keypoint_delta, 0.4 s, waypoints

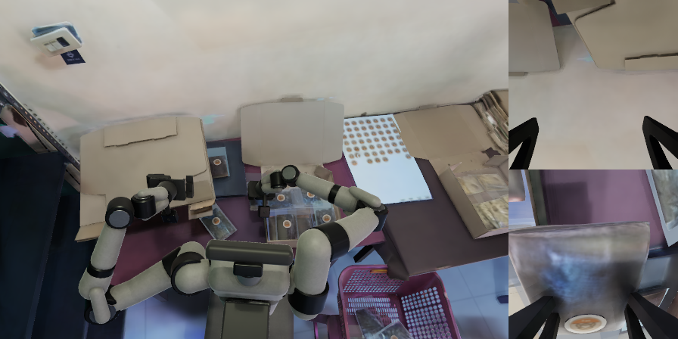R 15 1129 553, -27 95 14, -96 -25 -9, 50. L -237 848 479, 8 61 79, -100 4 7, 89. Camera 1263, 1 86 52, 100 -1 0

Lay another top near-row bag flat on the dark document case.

R371572552482499498493496492 L500500500496500500504500500
